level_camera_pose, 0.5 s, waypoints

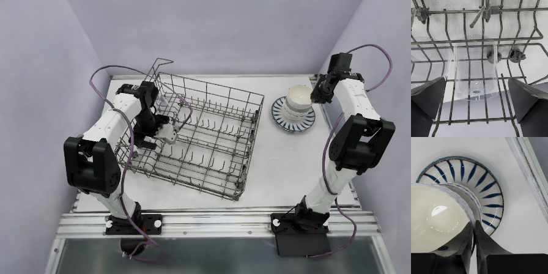R 468 697 589, 24 81 54, 87 7 -49, 6. L -234 713 413, 4 100 -4, -29 -3 -96, 83. Camera 856, 0 87 50, 100 0 0
R617674397524581554587507451006 L442678353504600496471497404083

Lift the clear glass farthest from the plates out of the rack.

R618679397519580557588511454000 L435686355504600496469498405083
